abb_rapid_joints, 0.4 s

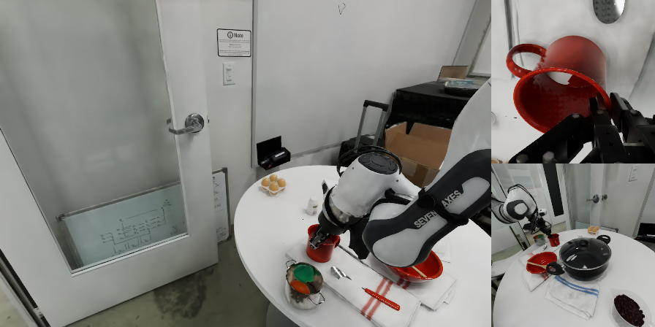R joints 40 64 -16 -99 12 177 11, 633 250 76, 33 -4 -94, -17 98 -10, 8. Camera 333 715 603, 72 -52 -46, -58 -82 0
MoveAbsJ [39.9,64.0,-15.6,-98.9,12.2,177.0,10.8], vmax, fine, tool0;
g_MoveTo 8.2;

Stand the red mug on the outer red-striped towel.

MoveAbsJ [40.0,63.9,-15.6,-99.2,12.3,177.2,10.8], vmax, fine, tool0;
g_MoveTo 29.8;
